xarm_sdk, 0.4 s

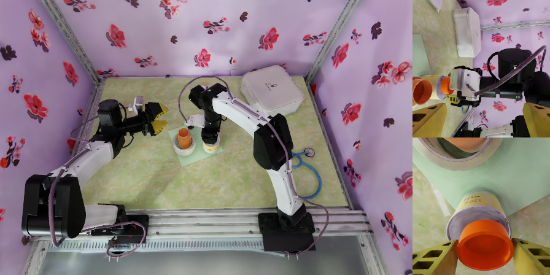R 335 -35 94, -1 0 -100, 98 -18 -1, 50. L 339 136 228, 45 -87 -18, 0 -20 98, 76. Camera -106 -6 843, 50 -1 -87, -1 -100 0
right.set_servo_cartesian([335.4, -34.6, 93.9, -179.6, -0.1, 79.5])
right.set_gripper_position(457)
left.set_servo_cartesian([338.7, 136.0, 227.6, 100.7, -5.1, 26.2])
left.set_gripper_position(690)

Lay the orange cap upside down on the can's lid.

right.set_servo_cartesian([332.8, -36.9, 95.9, -178.9, 0.4, 79.5])
right.set_gripper_position(79)
left.set_servo_cartesian([338.7, 136.0, 227.6, 100.7, -5.0, 26.2])
left.set_gripper_position(695)
